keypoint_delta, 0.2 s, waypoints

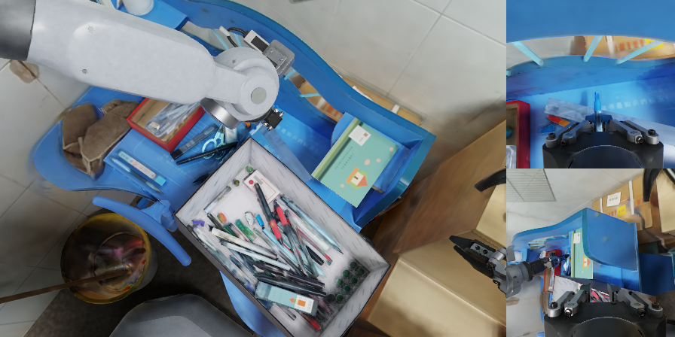R 290 525 65, -45 68 58, 55 72 -42, 26. L 34 720 358, 16 94 30, 76 7 -64, 9. Camera 780, 1 95 32, 100 -1 0

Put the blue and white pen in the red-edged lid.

R500500500498496502503503498 L478482513489501507503501495
